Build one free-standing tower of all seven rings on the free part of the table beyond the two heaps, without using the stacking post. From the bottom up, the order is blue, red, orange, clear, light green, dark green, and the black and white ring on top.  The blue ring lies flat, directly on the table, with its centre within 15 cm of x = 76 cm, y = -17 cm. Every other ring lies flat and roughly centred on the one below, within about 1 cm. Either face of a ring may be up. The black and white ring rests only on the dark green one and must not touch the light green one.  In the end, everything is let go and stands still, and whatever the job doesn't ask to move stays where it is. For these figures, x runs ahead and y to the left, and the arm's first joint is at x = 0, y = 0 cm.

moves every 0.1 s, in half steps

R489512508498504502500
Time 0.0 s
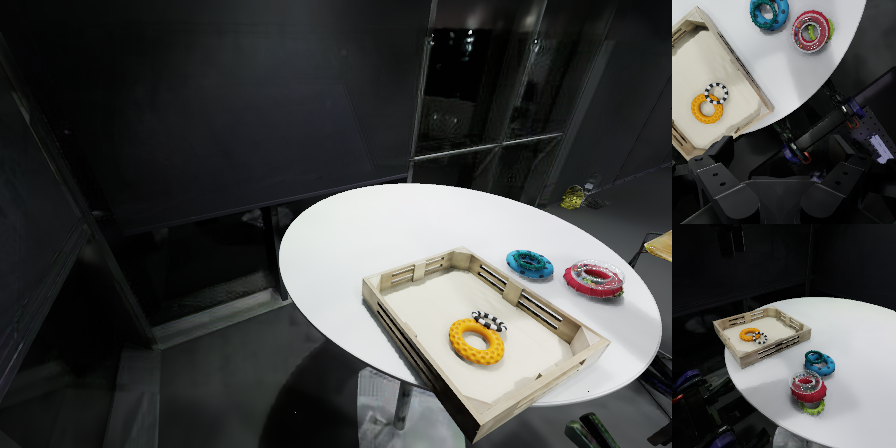C530 R616527327499600500598501481085

R463542530491512508500
R424590559483526516500
R380648580472540524500
R339704589461554529500
R365676567466546523500
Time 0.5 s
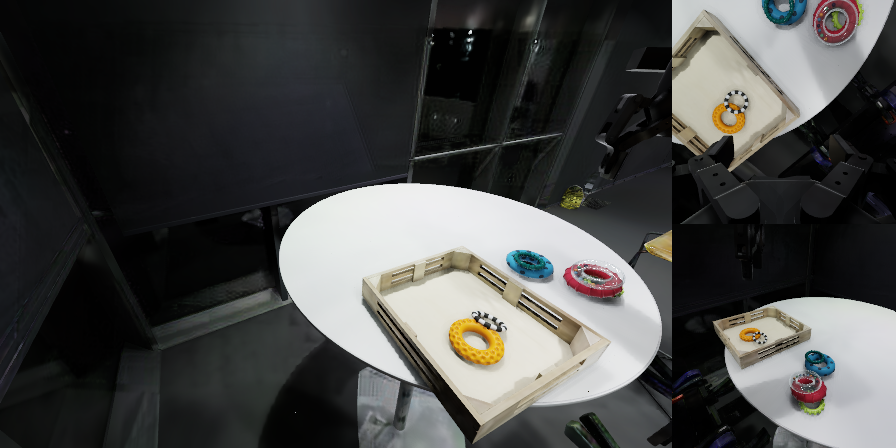C530 R604541336489599492594507466085

R347706552458552523500
R343724529451554520500
R374682514461544516500
R373692498458544513500
R386678483459542511500
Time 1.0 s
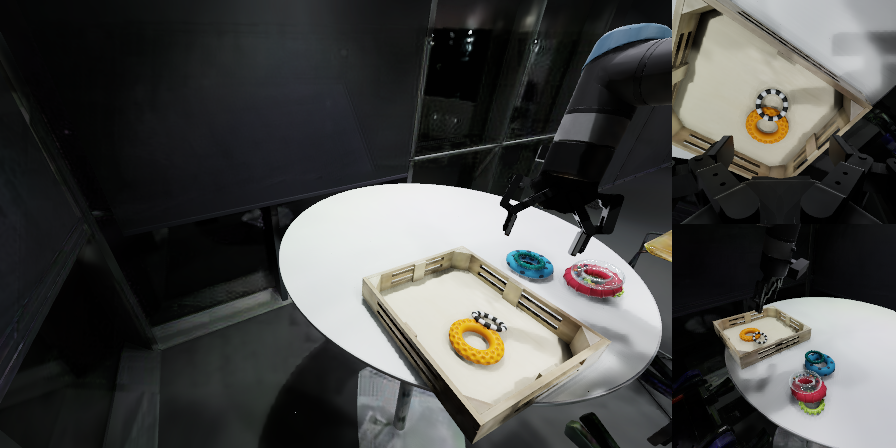C530 R583570342475594476581507442085

R407650476465534507500
R434610477473524506500
R461570481482514502500
R481540486490508500500
R492522489494504499500
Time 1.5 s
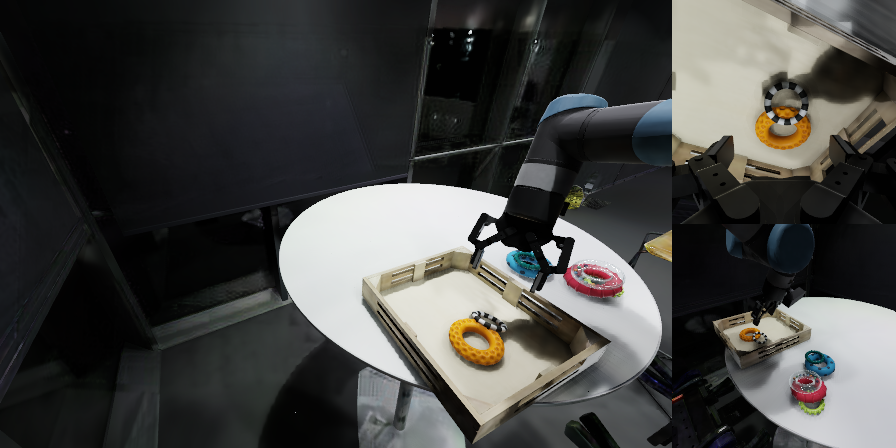C530 R573585340469590469574501432085

R496512493
R498508492
R499506494
R499504496
hold
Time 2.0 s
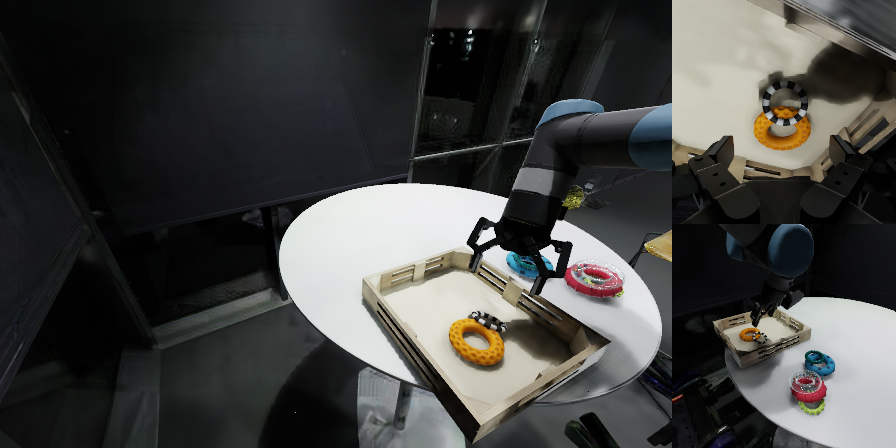C530 R573587339469589467573500432085

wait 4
R502506502
R502512502
R504524501
R506532501
R509538502502500500500
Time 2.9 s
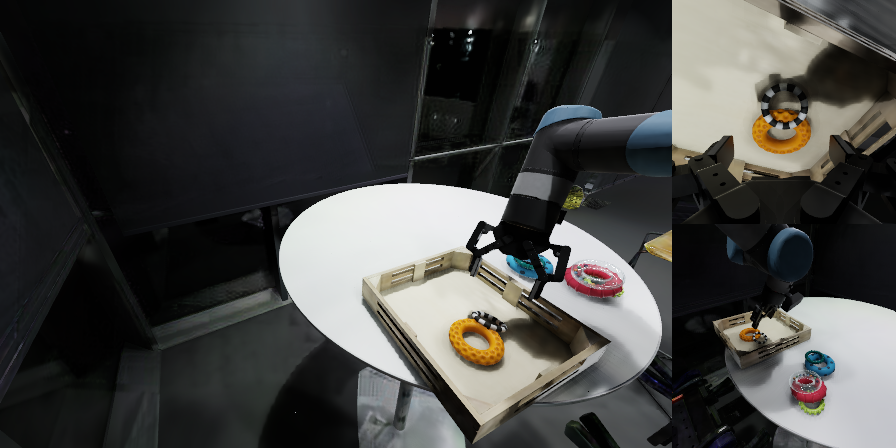C530 R573589339469589467573500432085

R509542502
R509544502
R506544501504500497500
R504544497502500498495
R501544496502500498495
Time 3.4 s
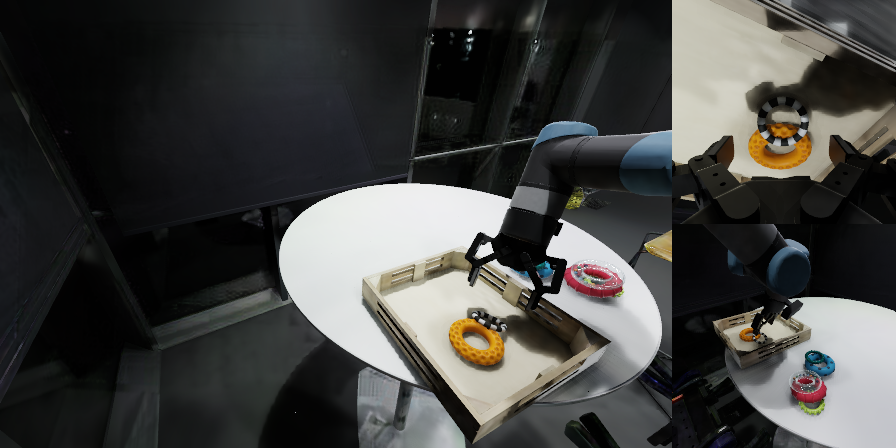C530 R574595339470590468573501432085

R496544491502500498491
R492544489500500500491
R489542488500500500490
R489540488500500500492
R489536488500500500493
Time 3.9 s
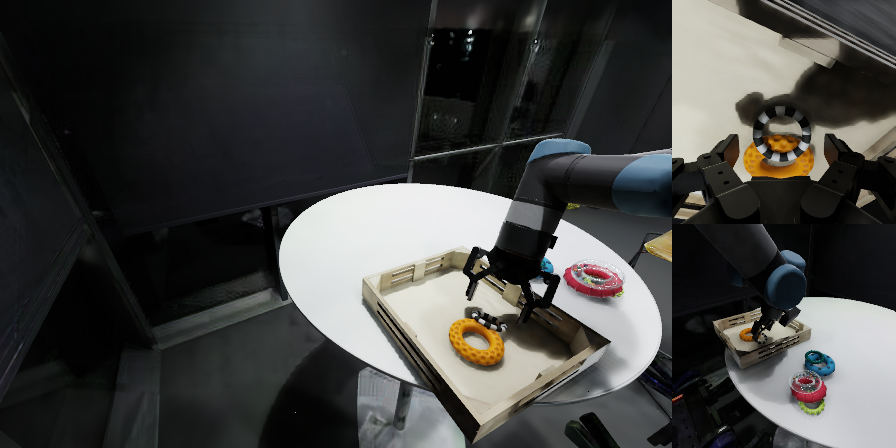C530 R573602338470590469573501432075

R489534488500500500495
R492526489500500500495
R494522493
R495514495500502500495
R497510496
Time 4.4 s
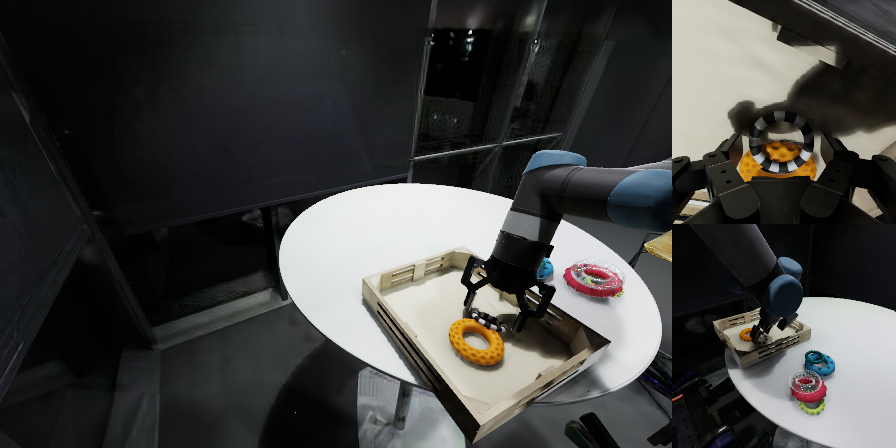C530 R572605336470590469573501432070

R498506498500502500495
hold
R500502500500500500495
hold
R500500500500500500494
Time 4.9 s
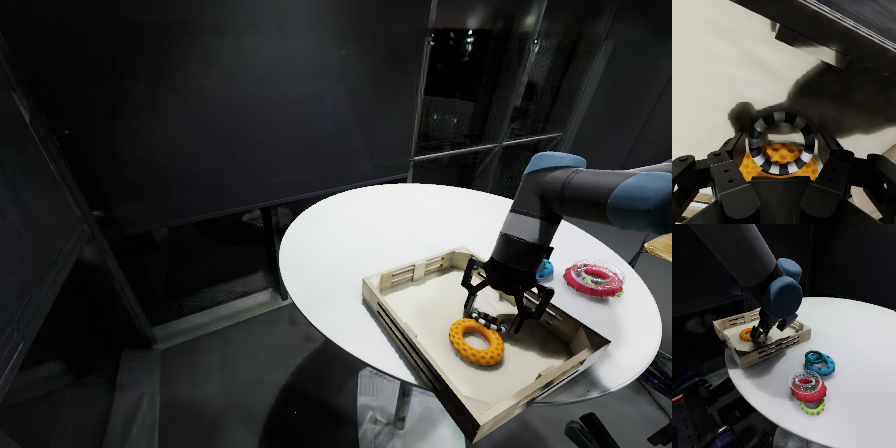C530 R571606336470590469573501432065

R500498500500500500495
R500496500500500500493
R502496500500500500494
R502494502500500500492
R502494502500500500493
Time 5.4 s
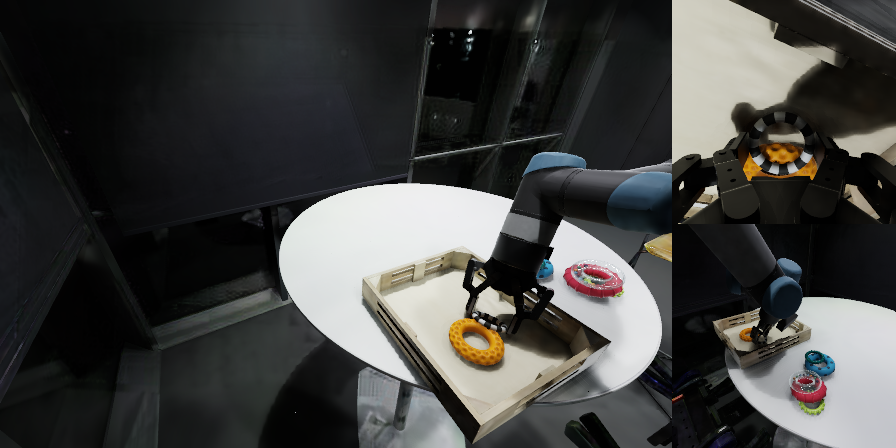C530 R571606336470590469573500432058

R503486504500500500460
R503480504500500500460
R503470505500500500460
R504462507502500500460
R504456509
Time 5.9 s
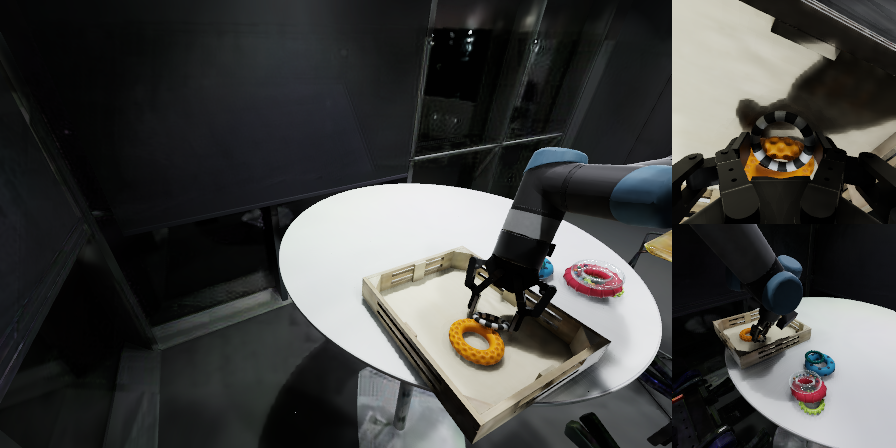C530 R572603336470590468573500432054

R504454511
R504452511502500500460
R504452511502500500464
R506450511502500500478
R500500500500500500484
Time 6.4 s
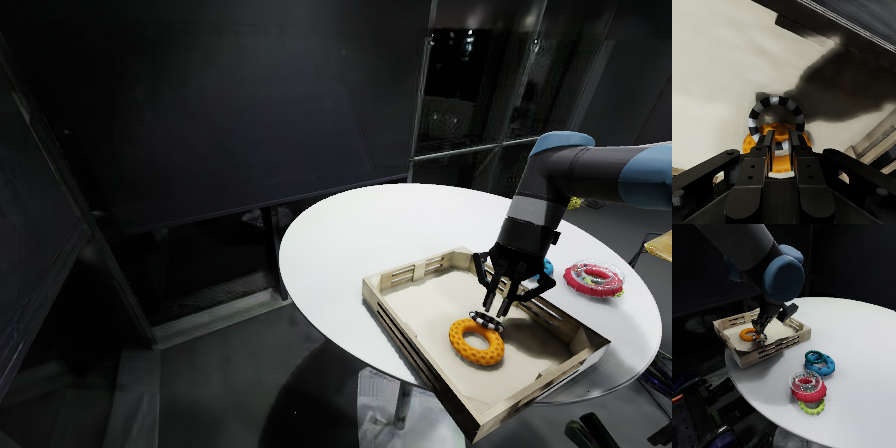C530 R572597336471590468573500432010

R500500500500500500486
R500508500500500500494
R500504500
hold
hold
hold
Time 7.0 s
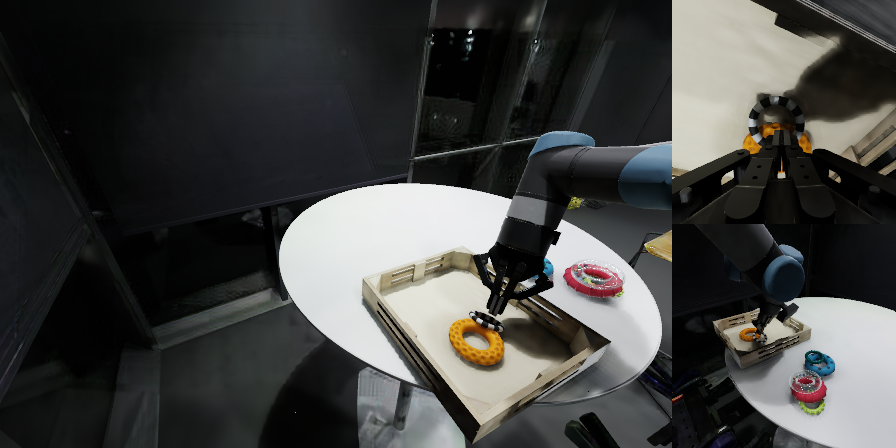C530 R572598336471590468573500432001

R500500500500500500540
R500500500500500500540
R500500500500500500540
R500500500500500500540
R500500500500500500540
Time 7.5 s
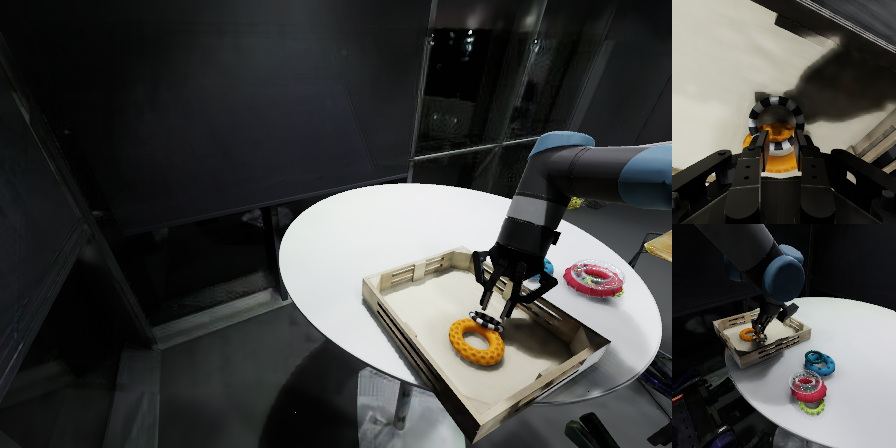C530 R572598336471590468573500432031

R500500500500500500540
R500500500500500500540
R500500500500500500540
R500500500500500500540
R500500500500500500529
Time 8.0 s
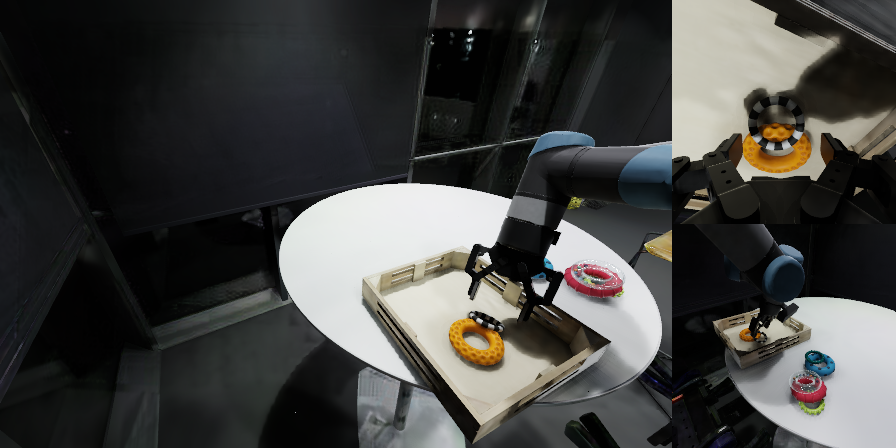C530 R572598336471590468573500432075

R500500500500500500515
R500500500500500500505
hold
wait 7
R499506504
R498512509496500501500
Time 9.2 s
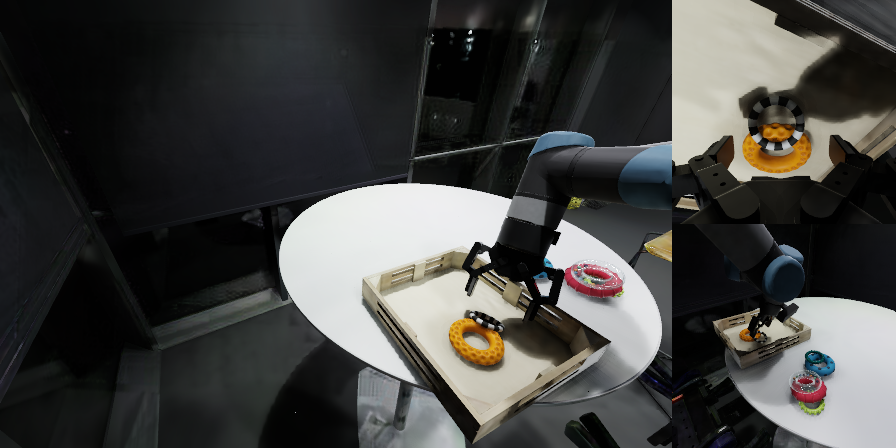C530 R572598336471590468573500432085

R496524509495500503495
R494532509495500503495
R493536506496500503488
R490538500498500500488
R489534498500500500489
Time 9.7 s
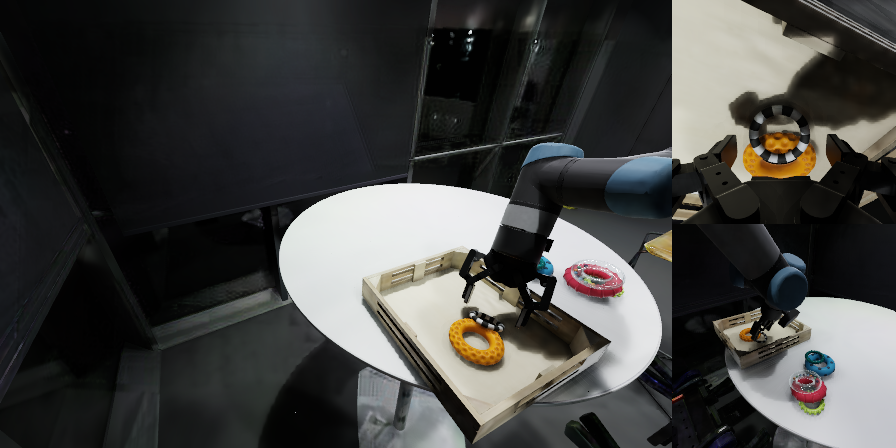C530 R571603337470589466573499432078

R489532494500500500491
R491526494500500500493
R492520493
R495514495500500500495
R497510496
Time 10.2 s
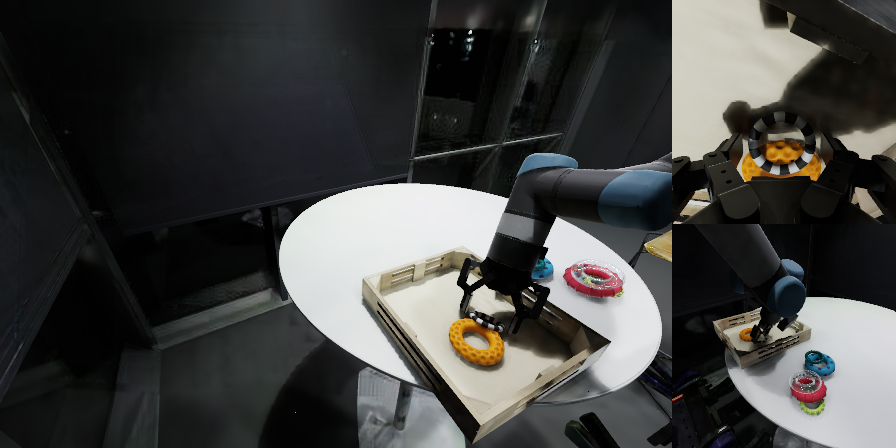C530 R570606336470589466573499432070

R500506498500500500495
hold
R500502498500500500495
R500500500
R500498500500500500494
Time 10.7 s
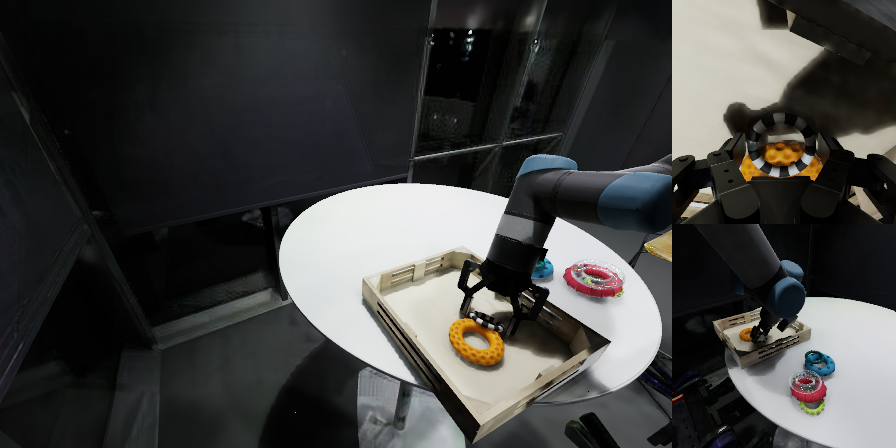C530 R570607336470589466573499432065

R500498500500500500495
R500498500500500500493
R500496500500500500494
R500496502500500500492
R502494502500500500493
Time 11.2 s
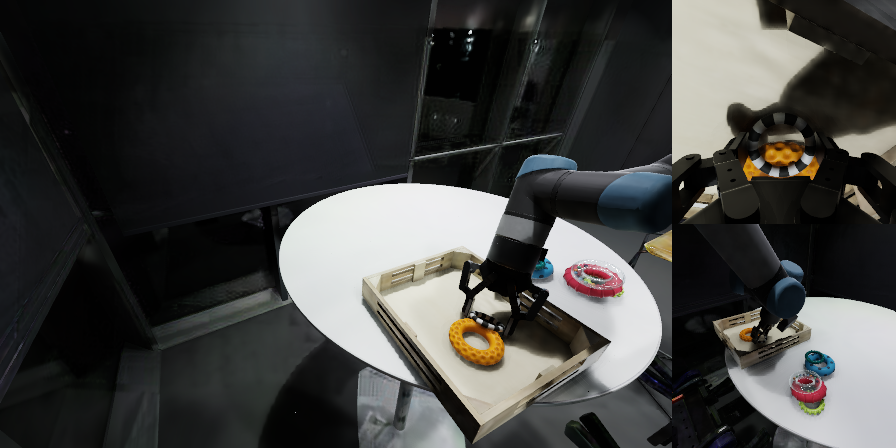C530 R570607336470589466573499432058

R503492504500500500460
R501492504500500500460
R501486506500500500460
R502480508500500502460
R504470509
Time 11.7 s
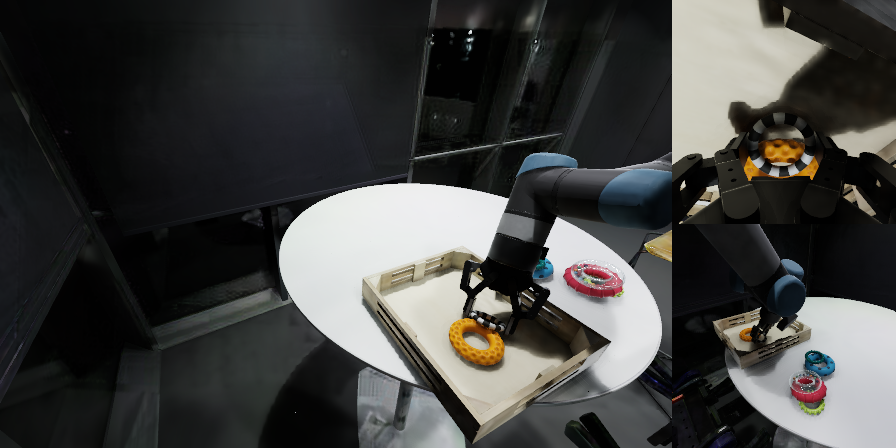C530 R570605336470589465574498432057

R504464509
R504458511
R504454511
R504452511
R504452511
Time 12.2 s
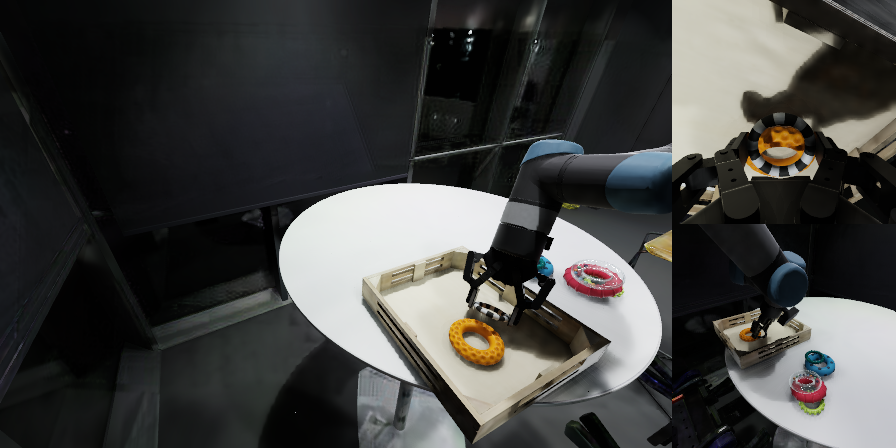C530 R571600336470589465574498432057

R504452511
R504452511
R505452513
R505452513
R502454518
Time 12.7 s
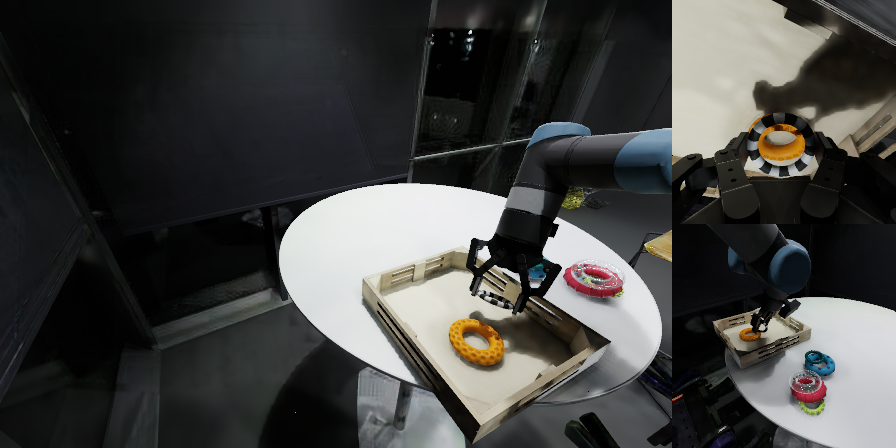C530 R571593337469589465574499432057

R500456520
R499464523
R498470521
R498476519
R499482515
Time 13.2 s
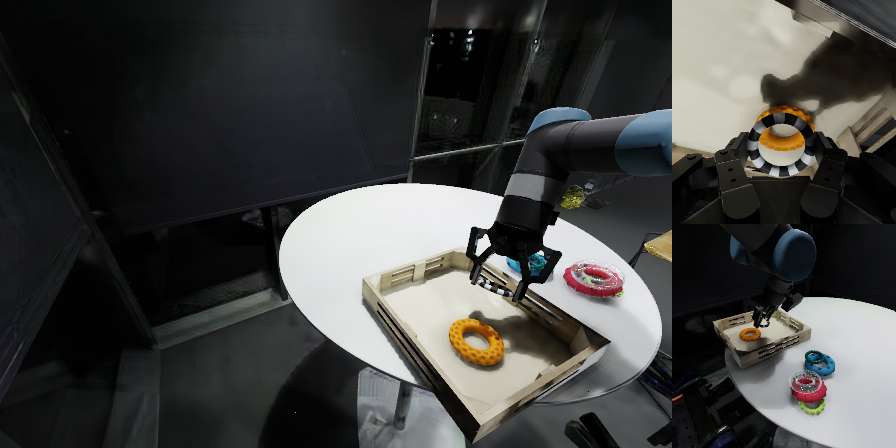C530 R571589339469588465574499432057

R500488512
R500492510
R502494508
R502494508
R501496506
R501496506
R501496504
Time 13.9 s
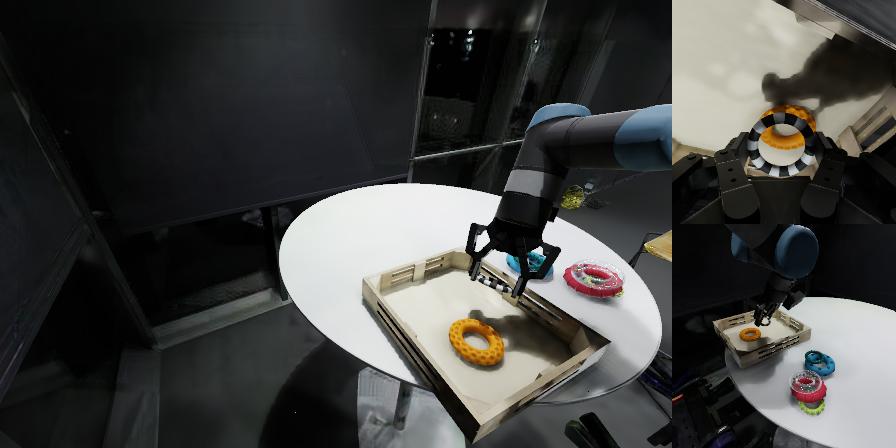C530 R571587340469589465574499432057

hold
hold
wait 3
R497502517504498497490
R492504561512490491490
R483506626523480485490
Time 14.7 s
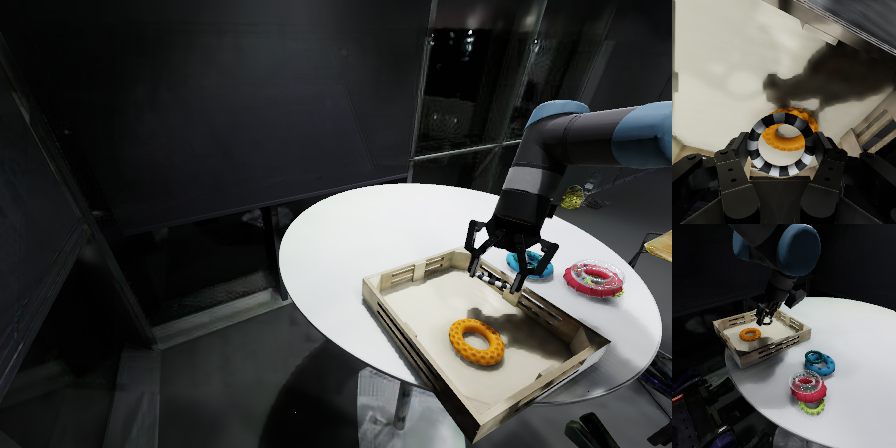C530 R571587344471590467574500433057

R473510694536470476490
R461512751547462470490
R464510710540468475490
R455510724543466473490
R450510721543468473490
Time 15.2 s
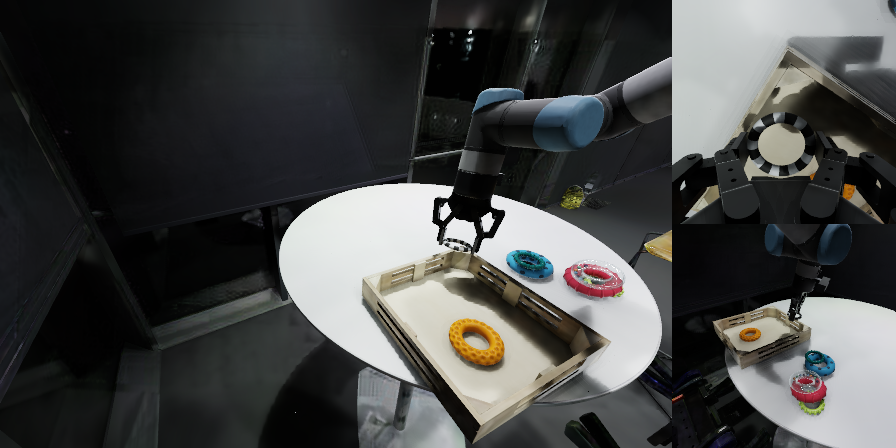C530 R566588375487598483584502446057

R448508713541468471490
R455508677536474476490
R466508621525482483490
R478508570514490489490
R487508535507494494490
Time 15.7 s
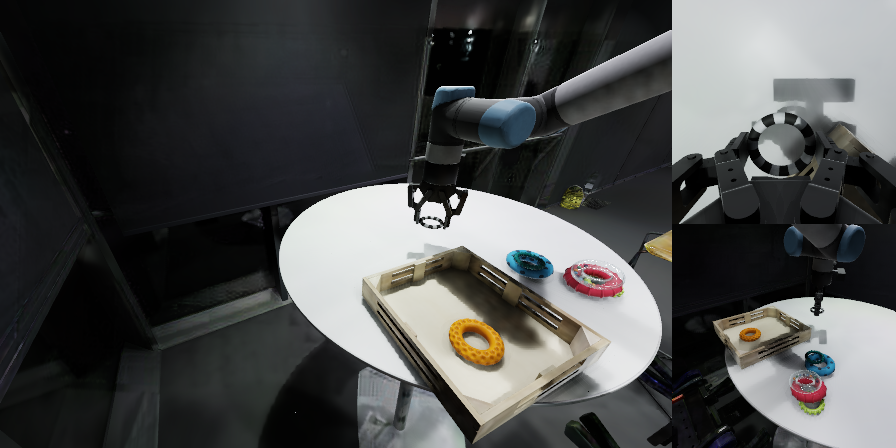C530 R561588399499600499590500457057

R491508514
R495508505
R496508501
R496506499
R498506498
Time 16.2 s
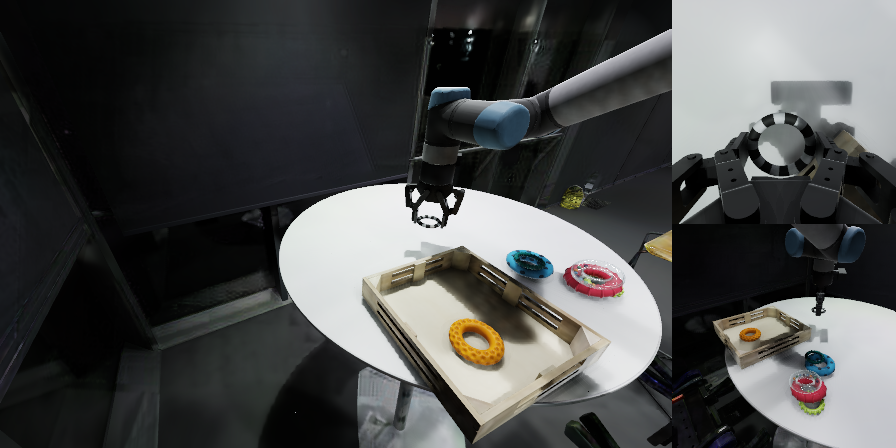C530 R560588400500600500591500458057

R498504498
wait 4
R500506502
R501512504
R500524508
R500532510
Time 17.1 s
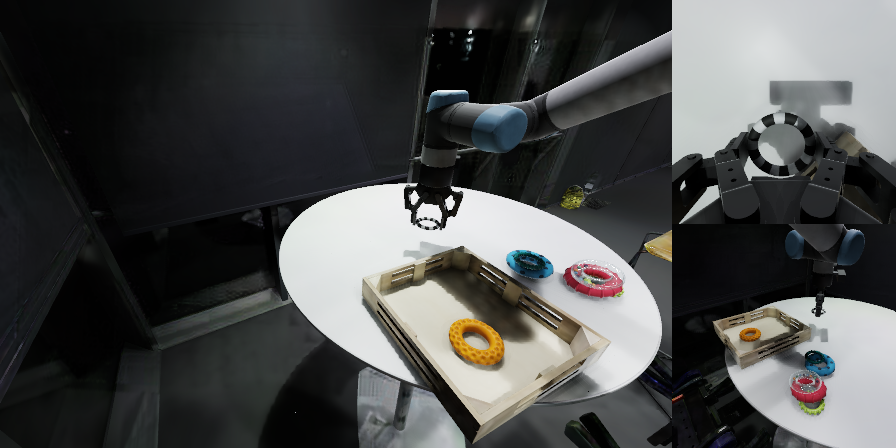C530 R560590401500600500591500458057

R499538513
R499540515
R499542516
R499544516
R500544518
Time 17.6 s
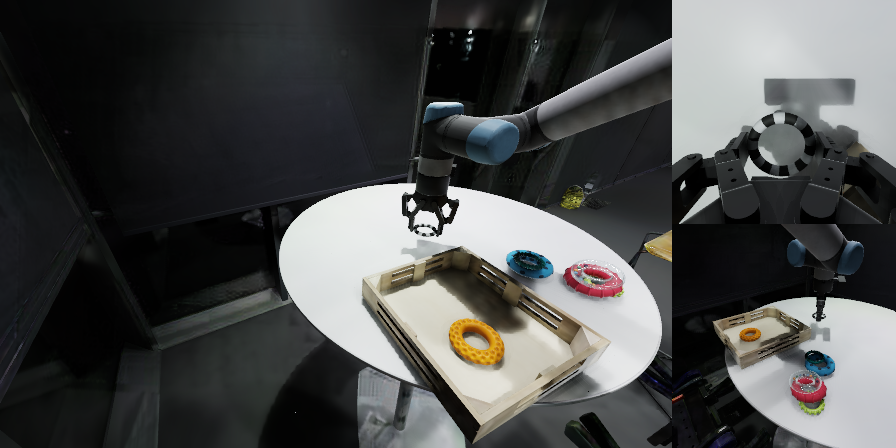C530 R559596402500600500591500458057

R500544518
R501544516
R501544516
R503544514
R502544512
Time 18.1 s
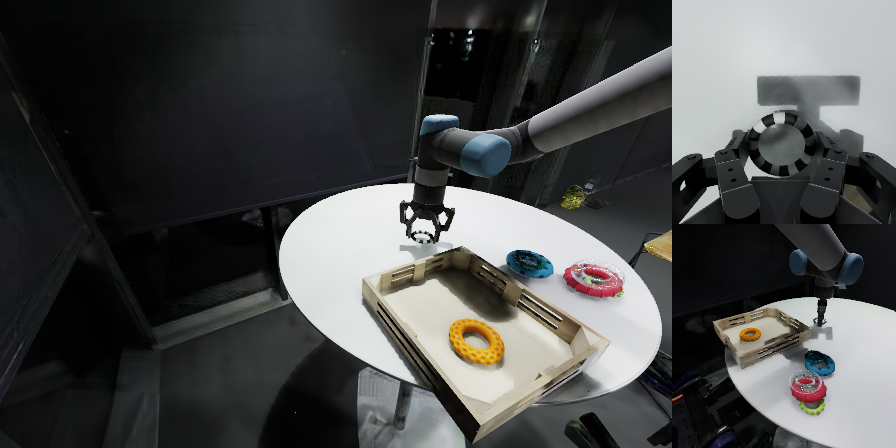C530 R559603404500600500591500458057

R502540508
R503534505
R503528504
R503522504
R504518501
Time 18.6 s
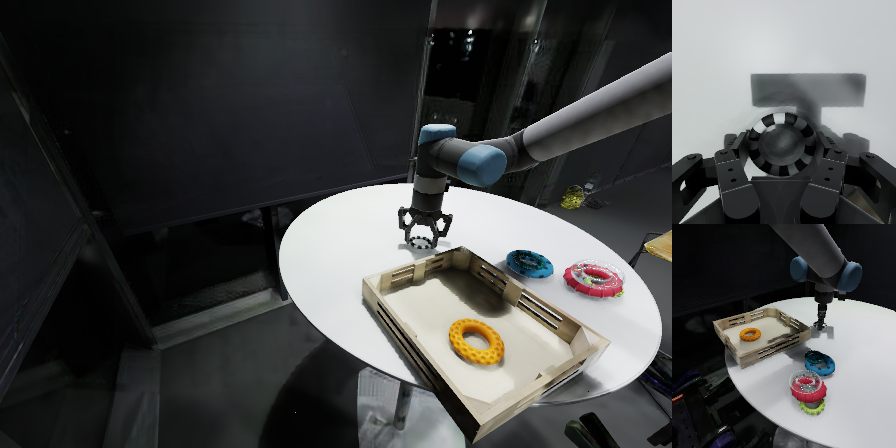C530 R558607405500600500591500458057

R504514501
R504510499
R504508499
R504506499
R504506499
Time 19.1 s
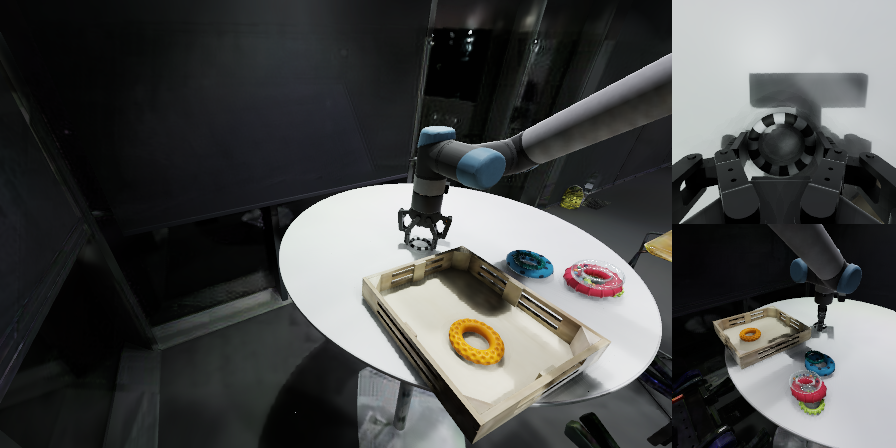C530 R558609405500600500591500458057

R504504499500500500514
R504502499500500500509
R502500500500500500516
R502498500500500500516
R500488500500500500516
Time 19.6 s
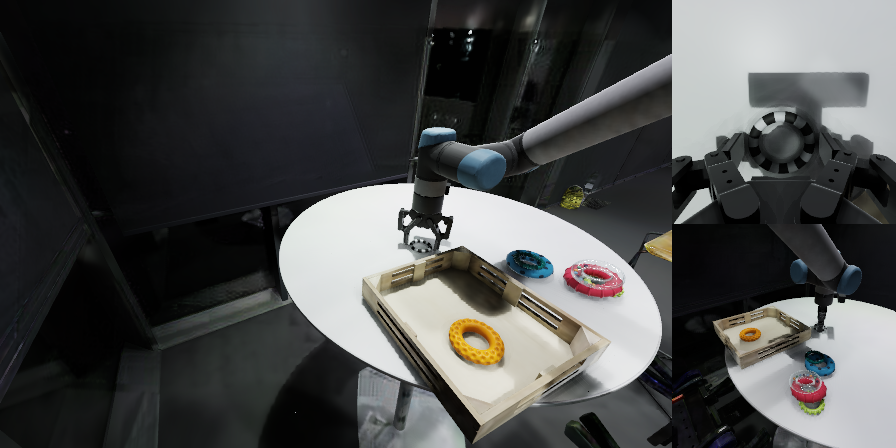C530 R559609405500600500591500458069

R500480500500500500506
R500468500
R502458500
R506452499
R512450498
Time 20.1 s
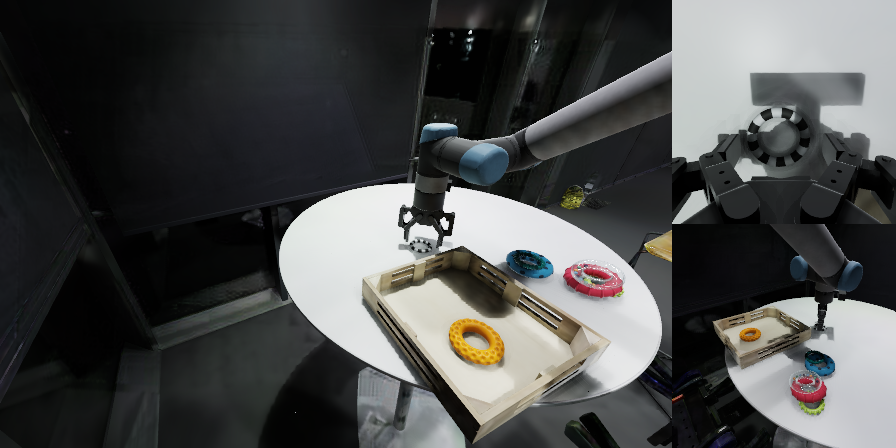C530 R560606405500600499591499458074

R512454498502500500511
R513462495500500500511
R509470496500500500511
R507476496500500500511
R506482499500500500506
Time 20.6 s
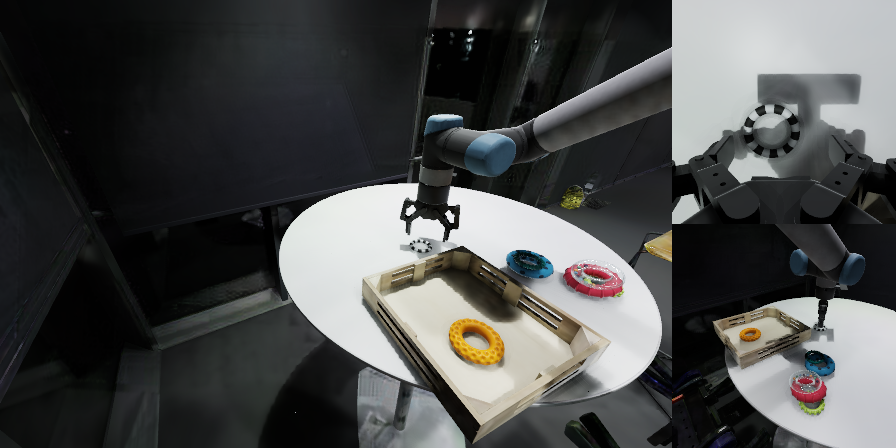C530 R561602404500600499591499458085

R502486500
R500488500
R500490500
R498490500
R498490500
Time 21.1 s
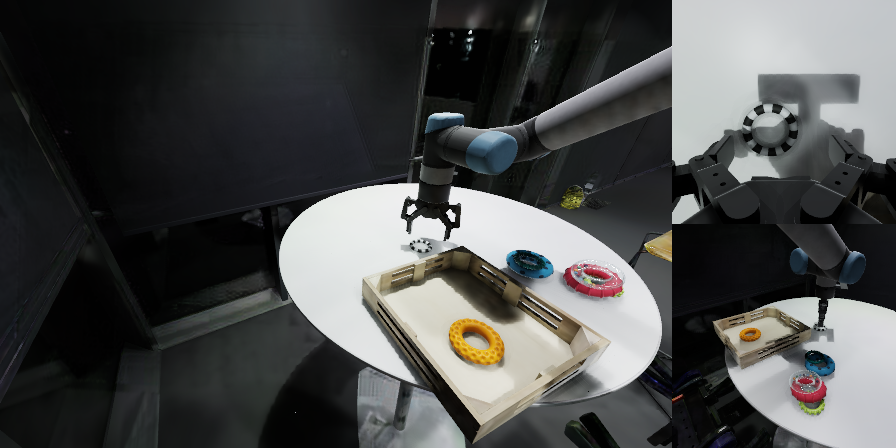C530 R562601404500600499591499458085

R498492500
R498496500
hold
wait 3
R514496497
R552486487
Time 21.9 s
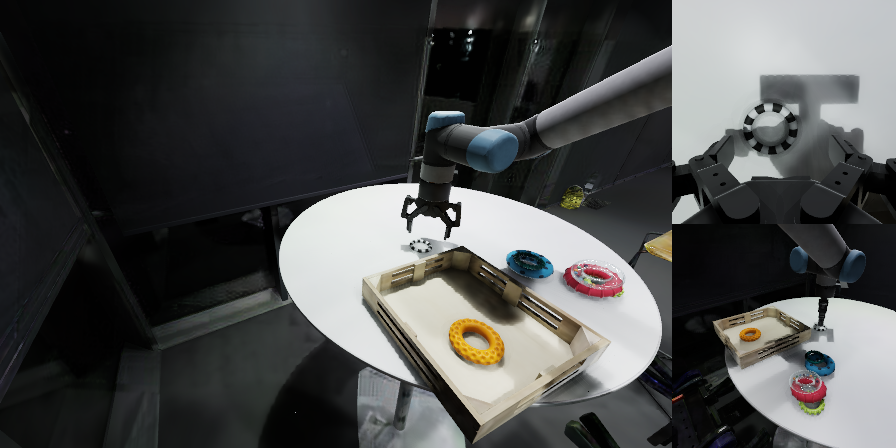C530 R562600404500600499591499458085

R606474470
R664462445
R708456418
R730456391
R683468407
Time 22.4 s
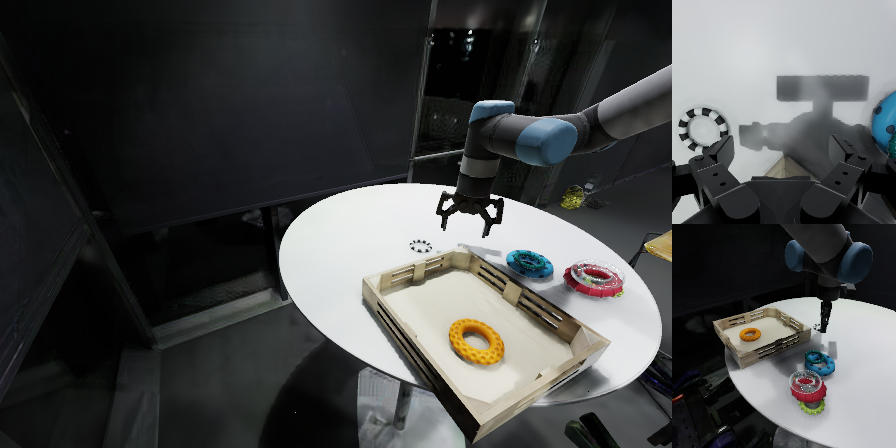C530 R586594395500600499591499458085

R670476395
R646484398
R618490410
R584494433
R553498458
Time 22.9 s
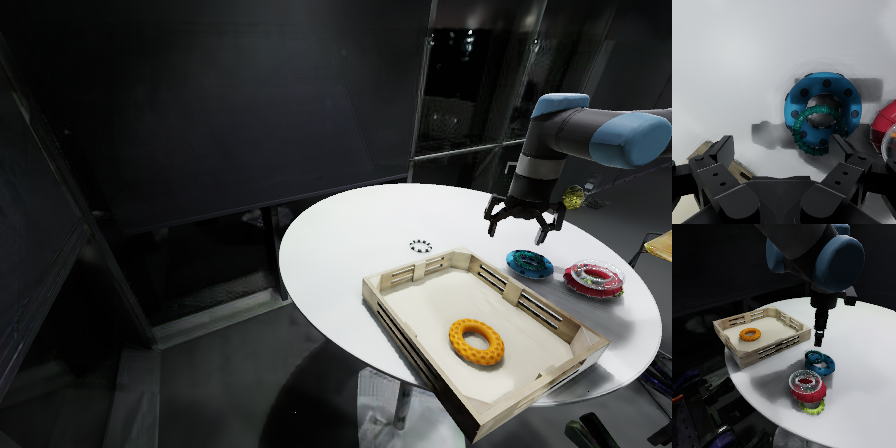C530 R606591382500600499591500458085

R530500475
R516502488
R509502494
R505502497
R504502497
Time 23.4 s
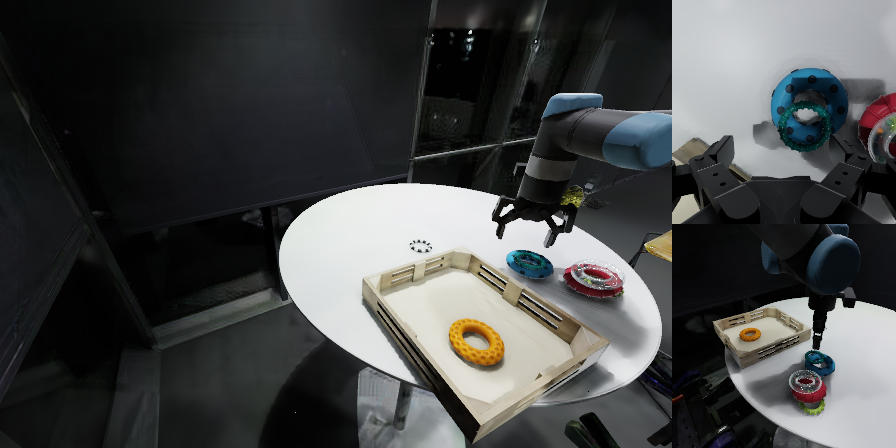C530 R608591380500600499591500458085

hold
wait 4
R506502499
R511506496
R519510492
R526514488
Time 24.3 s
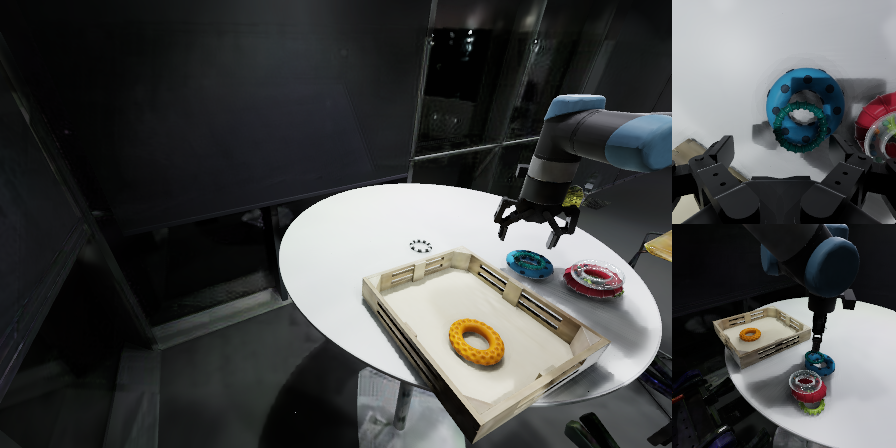C530 R610592379500600499591499458085

R528520488
R530524486
R524530489502500500495
R520534490502500500495
R513538493500500500491
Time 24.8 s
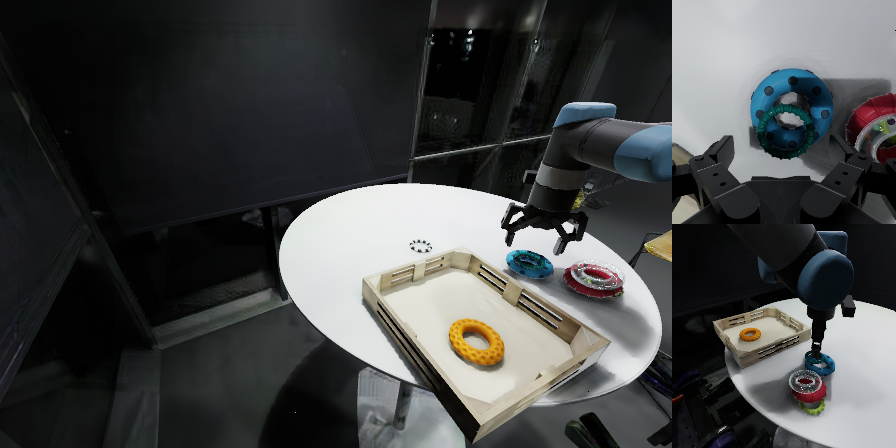C530 R614595377500600500591500458083

R507542496500500500491
R504540497498500500492
R502540498498500500494
R502532498498500500495
R500528498
